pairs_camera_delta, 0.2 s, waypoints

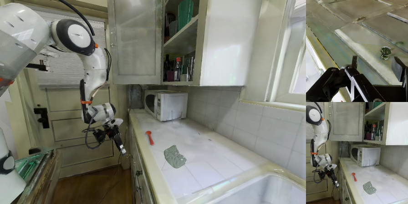R -167 294 554, 59 66 -47, -18 67 72, 58. Camera 353, 1 -98 -19

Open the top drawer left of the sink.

position x=+26 y=+61 z=+14 rotation rx=-4.9 ry=-6.9 rz=-7.6 grip=+1
